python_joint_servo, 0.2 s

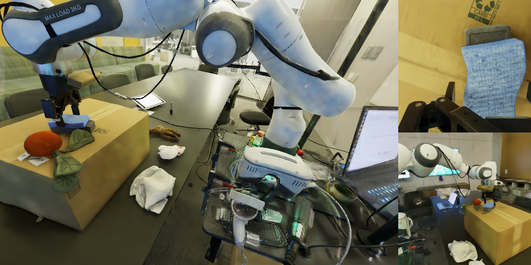R joints 30 57 -26 -60 23 114 -17, 749 209 300, 0 1 -100, -38 92 1, 84. Camera 198 564 625, 17 -84 -52, -95 -28 15
arm.servo_j([0.532, 0.987, -0.451, -1.053, 0.406, 1.985, -0.295])
arm.gripper.move(0.084)

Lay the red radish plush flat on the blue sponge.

arm.servo_j([0.532, 0.986, -0.453, -1.052, 0.403, 1.975, -0.294])
arm.gripper.move(0.085)
